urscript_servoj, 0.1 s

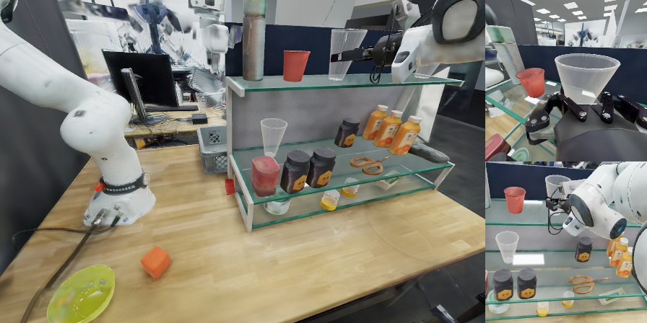R joints -21 12 26 -109 134 156 34, 764 80 491, 90 39 -19, 40 -92 0, 74. Camera 180 577 537, 80 -25 -55, -28 -96 3
servoj([-0.3605, 0.2127, 0.4500, -1.9058, 2.3345, 2.7170, 0.5902])
rq_move(43)

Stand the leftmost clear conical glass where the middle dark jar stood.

servoj([-0.3776, 0.1525, 0.4658, -1.9261, 2.2714, 2.7222, 0.6866])
rq_move(159)
